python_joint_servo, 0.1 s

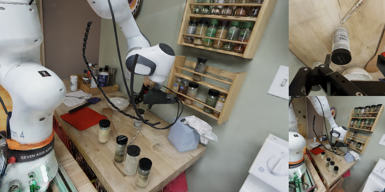R joints 9 -10 -20 -149 36 142 -105, 459 -22 153, 19 37 -91, -90 43 -2, 80. Camera -99 -521 510, 70 62 -36, 70 -69 17
arm.servo_j([0.150, -0.168, -0.340, -2.592, 0.623, 2.482, -1.833])
arm.gripper.move(0.080)

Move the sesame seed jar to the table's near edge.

arm.servo_j([0.185, -0.097, -0.305, -2.532, 0.669, 2.522, -1.720])
